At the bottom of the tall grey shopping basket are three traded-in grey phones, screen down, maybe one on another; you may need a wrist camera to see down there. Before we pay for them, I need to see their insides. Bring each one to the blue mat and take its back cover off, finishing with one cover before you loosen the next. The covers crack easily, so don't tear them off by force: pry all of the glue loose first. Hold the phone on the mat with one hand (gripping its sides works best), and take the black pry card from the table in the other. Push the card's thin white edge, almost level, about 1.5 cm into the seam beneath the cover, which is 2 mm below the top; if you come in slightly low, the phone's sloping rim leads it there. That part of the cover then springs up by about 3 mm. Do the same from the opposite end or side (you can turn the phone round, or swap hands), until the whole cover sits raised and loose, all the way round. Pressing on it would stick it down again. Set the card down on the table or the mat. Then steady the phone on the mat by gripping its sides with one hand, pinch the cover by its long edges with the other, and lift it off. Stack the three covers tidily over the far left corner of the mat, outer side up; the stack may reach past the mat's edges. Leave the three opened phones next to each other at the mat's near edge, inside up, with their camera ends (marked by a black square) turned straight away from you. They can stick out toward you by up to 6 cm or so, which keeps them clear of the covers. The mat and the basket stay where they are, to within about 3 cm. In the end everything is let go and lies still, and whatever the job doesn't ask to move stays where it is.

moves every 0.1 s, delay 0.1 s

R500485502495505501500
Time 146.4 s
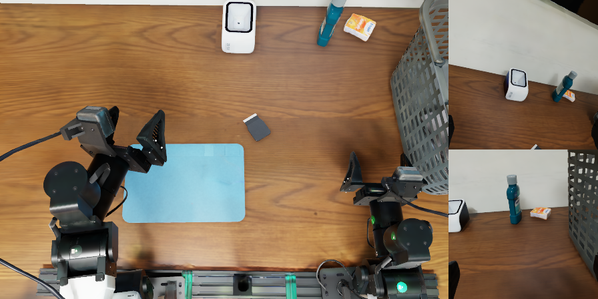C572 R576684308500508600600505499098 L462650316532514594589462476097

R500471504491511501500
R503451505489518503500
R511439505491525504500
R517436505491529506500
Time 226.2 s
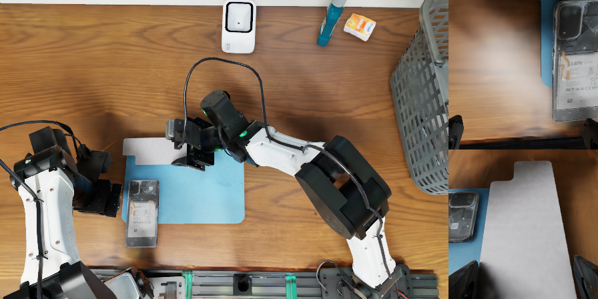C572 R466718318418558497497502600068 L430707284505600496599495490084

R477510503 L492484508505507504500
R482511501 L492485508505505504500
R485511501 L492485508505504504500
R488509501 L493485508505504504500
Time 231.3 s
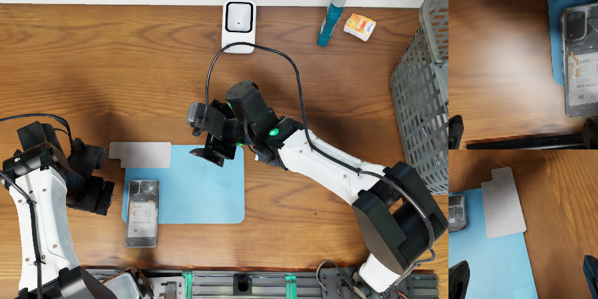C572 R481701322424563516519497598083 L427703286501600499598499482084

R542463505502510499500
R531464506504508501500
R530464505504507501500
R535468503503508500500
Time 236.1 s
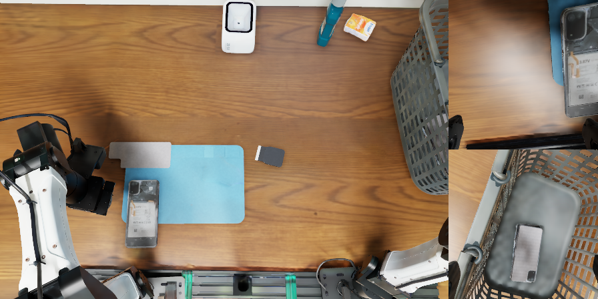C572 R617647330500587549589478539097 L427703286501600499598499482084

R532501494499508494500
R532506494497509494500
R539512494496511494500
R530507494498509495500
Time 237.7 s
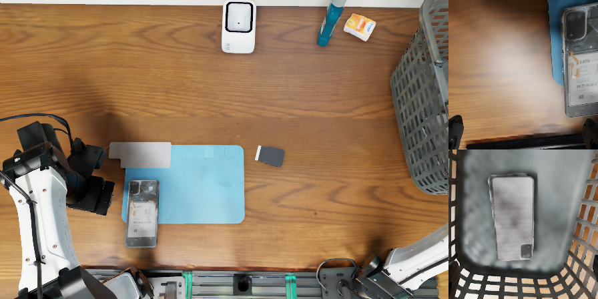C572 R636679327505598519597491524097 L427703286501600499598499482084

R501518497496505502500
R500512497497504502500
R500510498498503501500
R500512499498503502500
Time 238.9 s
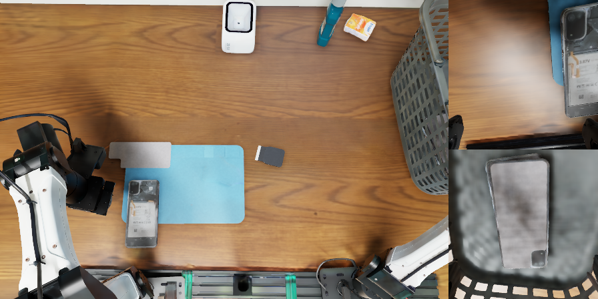C572 R637694327497600506598502520097 L427703286501600499598499482084

hold
hold
R499498499
R500497499
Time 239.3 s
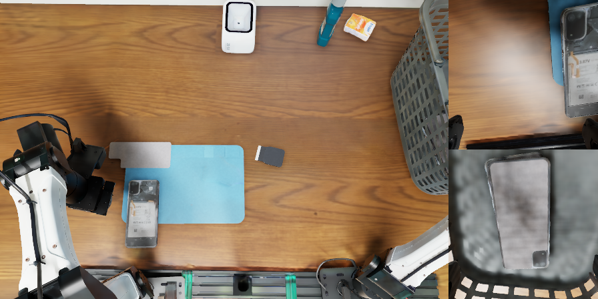C572 R637695326497600505598502519097 L427703286501600499598499482084

R500496500
R500496500
R500495500
R500496500
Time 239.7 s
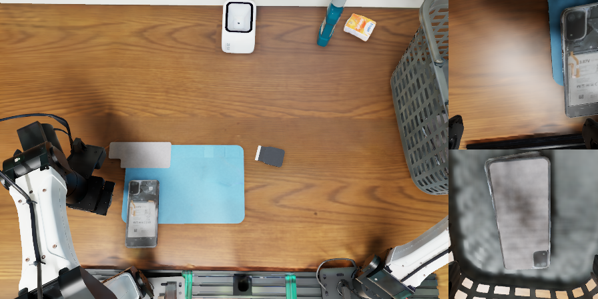C572 R637695326497600505598502518097 L427703286501600499598499482084

R500496500
R500496500
R500496500
R500496500
R500496500
R500497500
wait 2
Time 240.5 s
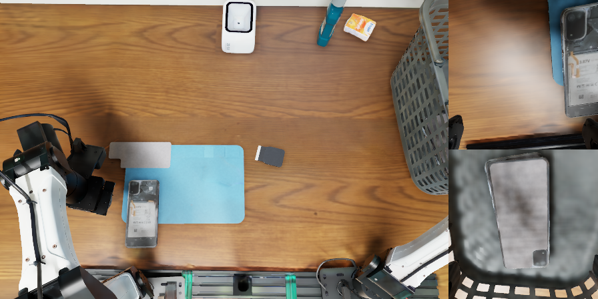C572 R637694326497600506598502518097 L427703286501600499598499482084

hold
R499515499500499500500
R499530497500497500500
R497541494499496501500
R496542493498496502500
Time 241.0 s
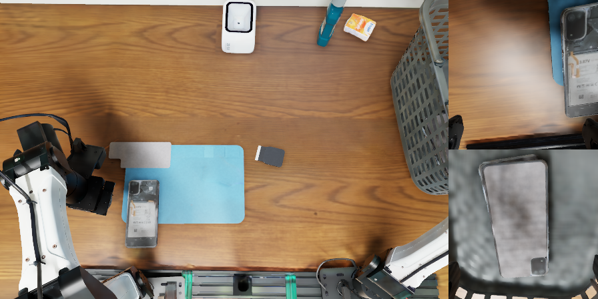C572 R637698327499600508598500518097 L427703286501600499598499482084

R496531494498496502500
R498525495499497501500
R499523497
R499519497
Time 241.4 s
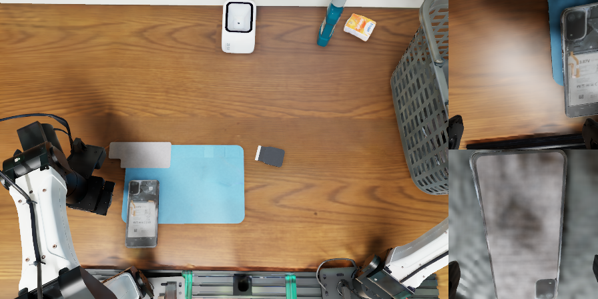C572 R636711325498600507598500522097 L427703286501600499598499482084

R499516497
R500516499
R499517498
R499514498498498502500
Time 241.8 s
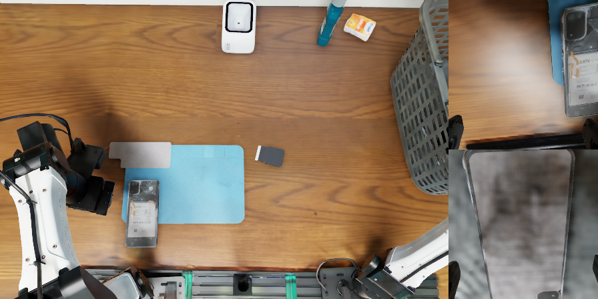C572 R636714325499600508598499522097 L427703286501600499598499482084

R499515497498498502500
R499517498498499502500
R499519498497499503500
R499520497497499503500
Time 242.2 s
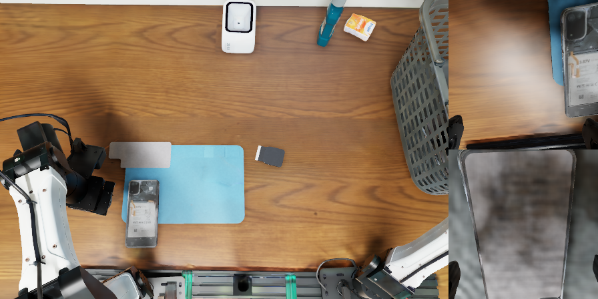C572 R636715326499600509597499523097 L427703286501600499598499482084

R499520497497499503500
R498520496497499503500
R498519496496499503500
R498518496496499503500
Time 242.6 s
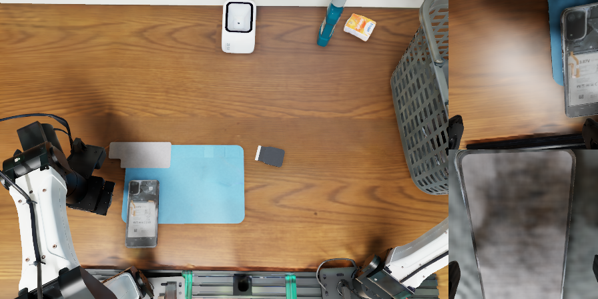C572 R636716326500600509597498523097 L427703286501600499598499482084

R498517496496499503500
R498517496496499503500
R498514497497500503500
R499508498
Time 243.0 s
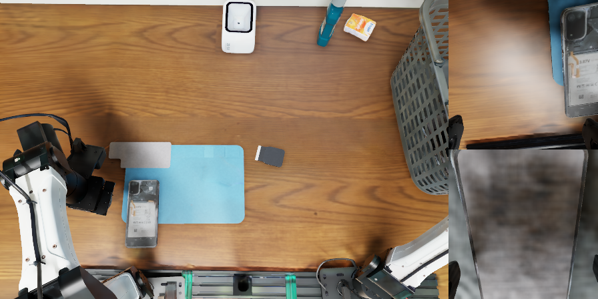C572 R636719325498600507597500523097 L427703286501600499598499482084

R500503499
hold
hold
R501500499500500500465 L500500506500508500500
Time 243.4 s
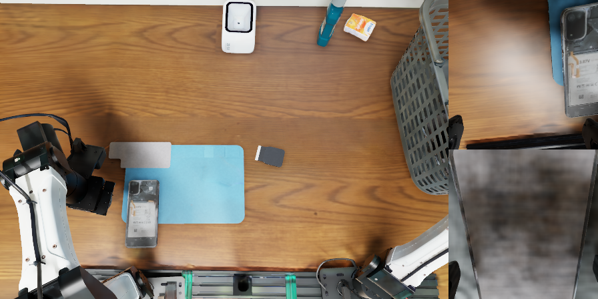C572 R636720325497600506597501523097 L427703286501600499598499482084

R501500500500500500464 L500500511500516500500
R500500500500500500483 L500501517500522500500
R500500500500500500487 L501504519499526500500
R500500500500500500487 L502505519498528500500
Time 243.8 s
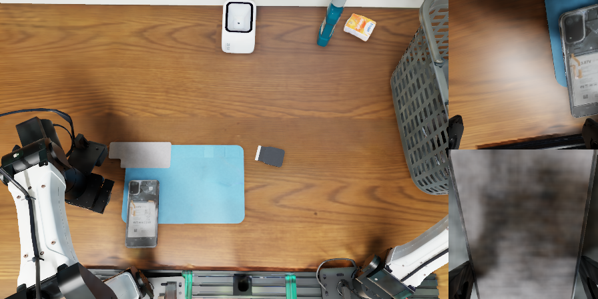C572 R636720325498600506597501523075 L426702288501600500597499475084

R500499500500500500487 L501504520499529500500
R501490501502500499490 L500503521499530500514
R502480503505500497490 L500504521500530500514
R503470504507500495490 L501504521500531500508
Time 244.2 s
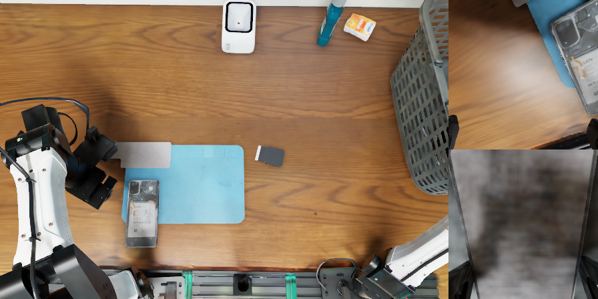C572 R636720325498600506597501523075 L426702293501600499587498452091

R503460506509499493490 L501505521500531500500
R503446506511498492490 L501505520499528500500
R502436506512498491490 L501505518499526500500
R501434506512497491490 L501505516499523500500
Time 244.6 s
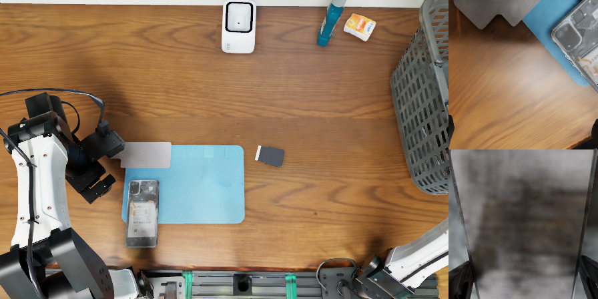C572 R636715325500600509597497524075 L426702299501600499570498428097

R502432508513497490490 L501505515499522500500
R504430509514497490490 L501505515499521500500
R504427509515497490490 L502505514499521500500
R503438508513497491490 L502505511499517500500
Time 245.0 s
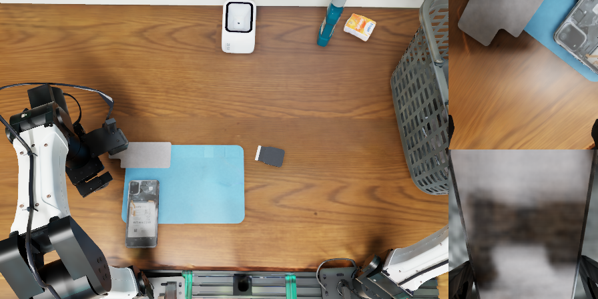C572 R635702324504599515596492527076 L426702303501600499555498417097

R502438508514497491490 L502506511499517500500
R500436507513496492490 L501506512499517500500
R499429506515496492490 L502506514499519500500
R499436508515496492490 L502506511499516500500
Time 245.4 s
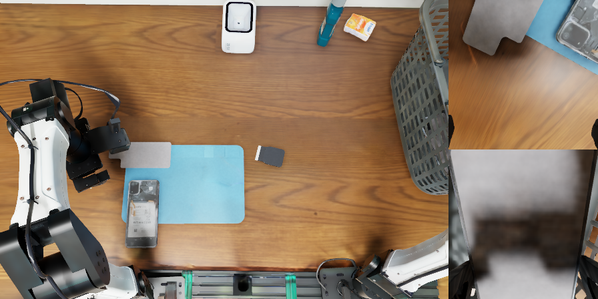C572 R635690325508598520595486529076 L426702306501600499543499410097

R498436507515496492490 L502506512499517500500
R497435504514496492490 L501506513499517500500
R497430504515496492490 L502507514498519500500
R498437504515496492490 L502507511498516500500
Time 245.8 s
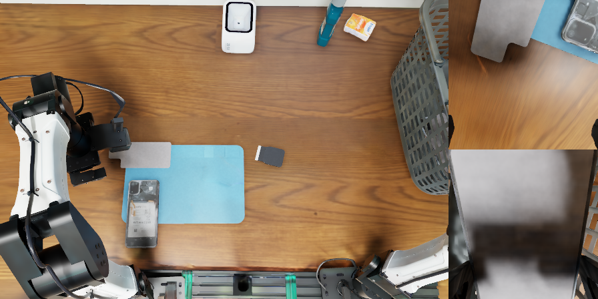C572 R635678326511596527593480531076 L426702310501600499531499405097

R494435503515495492490 L503507511498516500500
R489435501515494494490 L502506512498517500500
R487429502516493493490 L502506513498519500500
R489438503515495493490 L502507509498516500500
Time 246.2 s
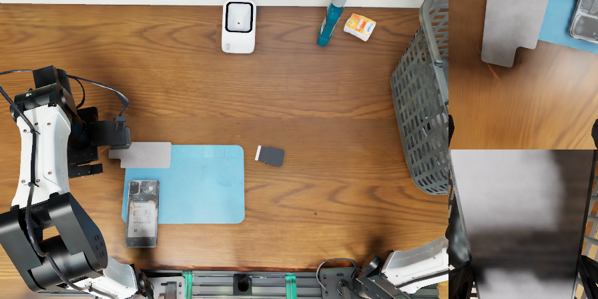C572 R634666326513593533591475534076 L426702313500600500518500402097

R479443503515492495490 L503507509498517500500
R469447503514490498490 L503507510498518500500
R461445504514488499490 L503508512498520499500
R467449505514489498490 L503508509497516499500
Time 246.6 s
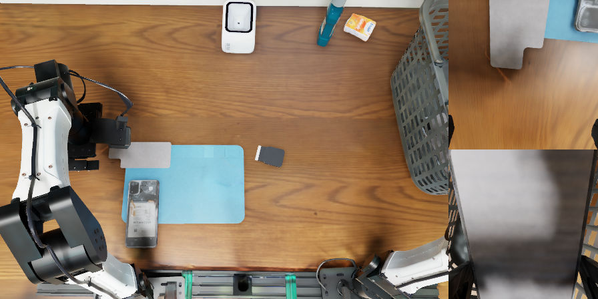C572 R632658326513591539589472537076 L425702316500600501506501400097

R461456506514488499490 L503508505497511499500
R455464504512488501490 L504507502497507499500
R446467505511486503490 L504507501497505499500
R456469502511489503490 L504507501497505499500
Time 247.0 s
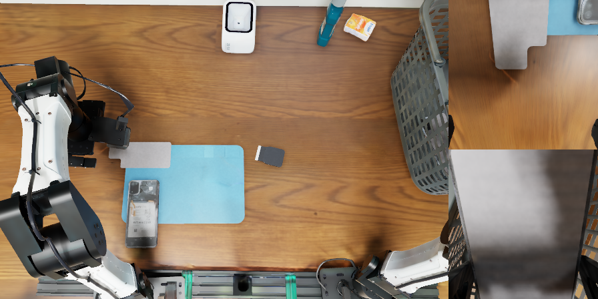C572 R623651329507589544585471545076 L425702318500600501497501400097

R457472501510489504490 L504507501497504499500
R453476501509488505490 L504506500498503499500
R445478502509486506490 L502503500
R455478500509489505490
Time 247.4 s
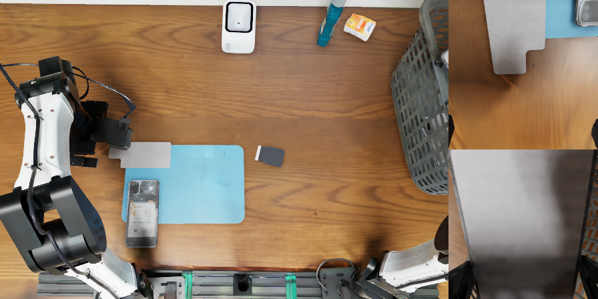C572 R611649331498588547580474553076 L426704318501600498493498400097

R456479498508490505490
R453481499507490506490
R445482499506488508490
R456482498506491507490
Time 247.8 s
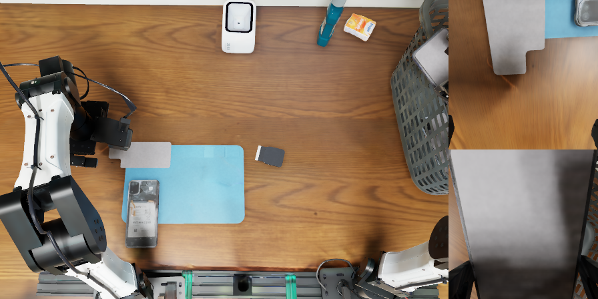C572 R598648333488587547574476563076 L426704318501600498493498400097

R457484496506492507490
R455487495505492507490
R447488495504490507490
R458485495505492506490
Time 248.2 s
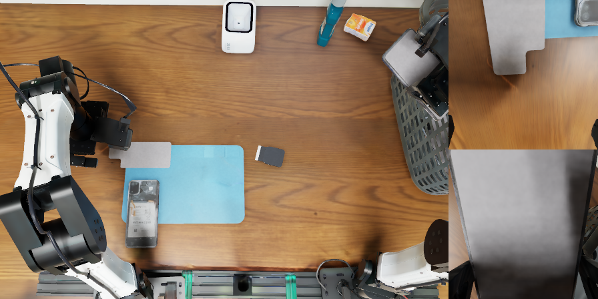C572 R584650334478587543567481572076 L426704318501600498493498400097

R460488494505493506490
R459492494504493505490
R452495493503492505490
R463492493504495505490
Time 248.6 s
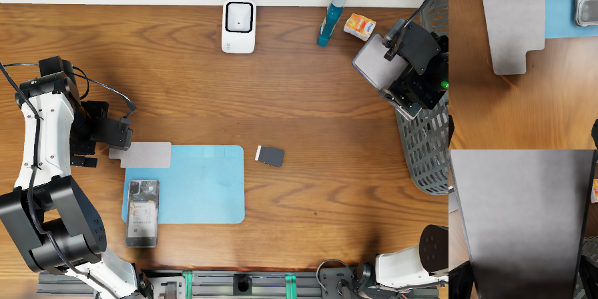C572 R572653334472588539560485579076 L426704318501600498493498400097

R466494491503496503490
R465497490502496502490
R459502490501494501490
R471498491502497501490
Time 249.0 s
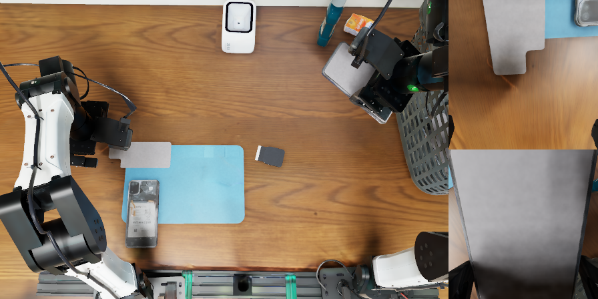C572 R560658333468589533553488584076 L426704318501600498493498400097

R474500491502498500490
R473504491502498499490
R467509489501496498490
R476502490
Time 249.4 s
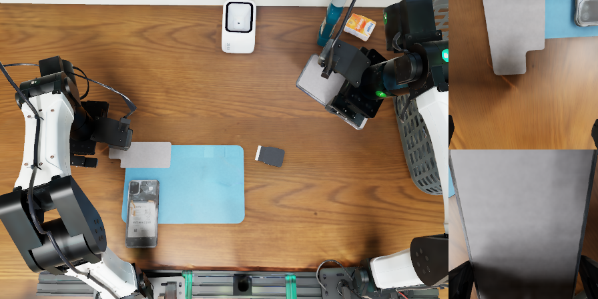C572 R550665331468591527547491588076 L426704318501600498492498400097

R477501492502498499490
R475505493501498498490
R468511492500497498490
R476508494
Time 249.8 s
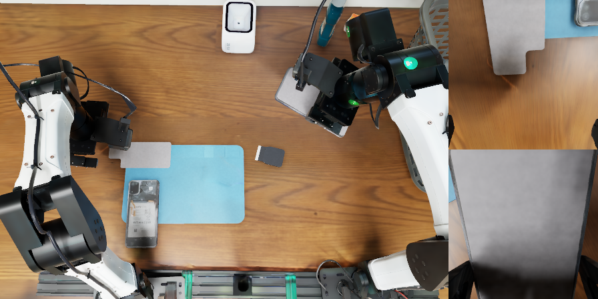C572 R543670329470592524543491590076 L426704318501600498492498400097

R477512495499499498490
R475516496498498497490
R468520495498496496490
R476514496498498498490
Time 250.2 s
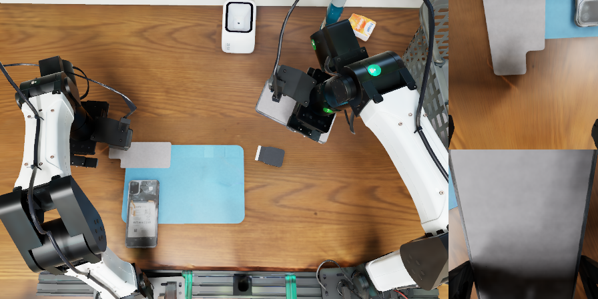C572 R533678327472594519536492593076 L426704318501600498492498400097

R477514497499498498490
R474514497499498497490
R467520496498496496490
R475514496499498498490
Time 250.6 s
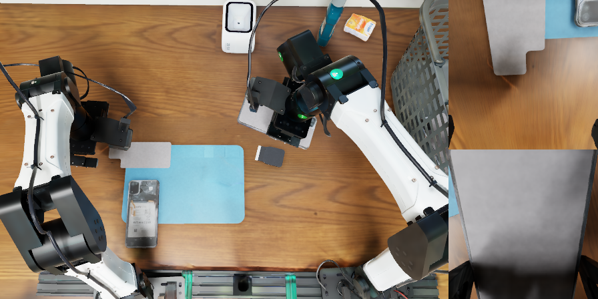C572 R524686325476596513530495595076 L426704318501600498492498400097

R475512499500498498490
R473511499501498498490
R466517498499496497490
R472509500
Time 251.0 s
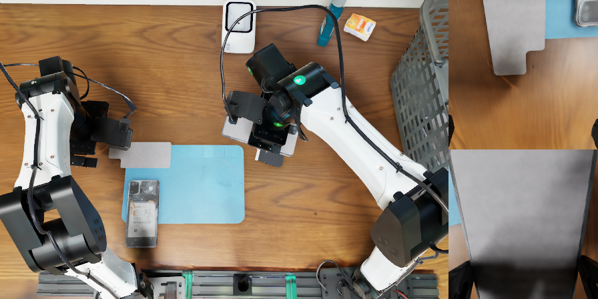C572 R516695322481598507525498597076 L426704318501600498492498400097

R472505503502498499490
R468504504503497499490
R462509503502496498490
R470506502502497499490
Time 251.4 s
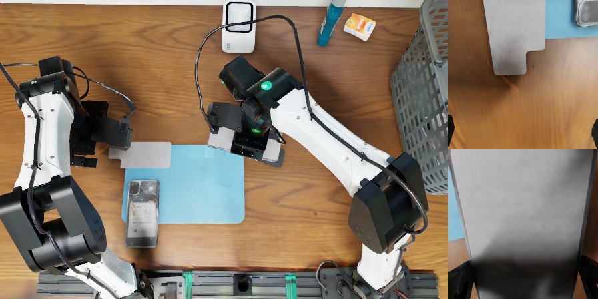C572 R508703320486599502519500598076 L426704318501600498492498400097

R471507502502497499490
R468506503502497499490
R462511502502496498490
R471507500501497499490
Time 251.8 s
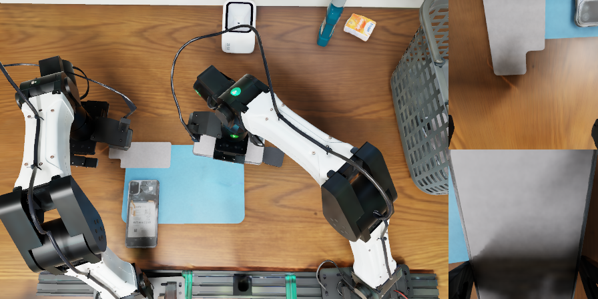C572 R499711320491600500513502599076 L426704318501600498492498400097

R476508500502498499490
R478508503502498500490
R480509504503499500490
R484511503
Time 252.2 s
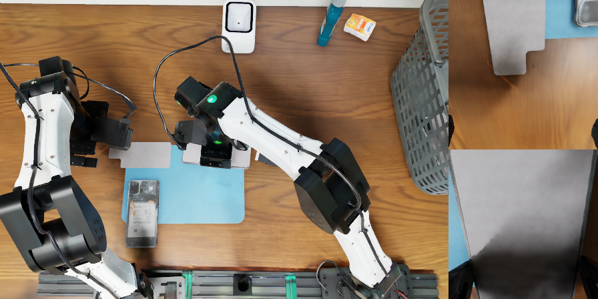C572 R493718318495600497509504600076 L426704318501600498492498400097

R488509504503500502490
R491507505504501503490
R495505502502501502490
R498506499
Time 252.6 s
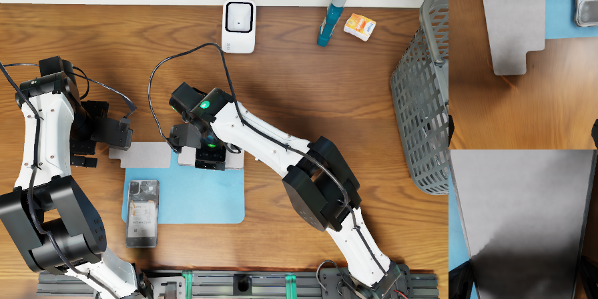C572 R490724319494600498507502600076 L426704318501600498492498400097

R497506499
R497506500
R497505500
R497502500
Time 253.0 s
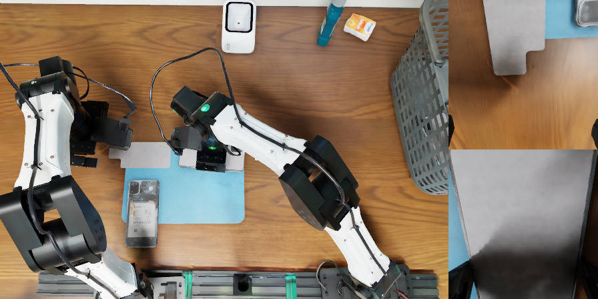C572 R490727318494600498507502600076 L426704318501600498492498400097

R498500499
R500500497
R502501496
R502501496
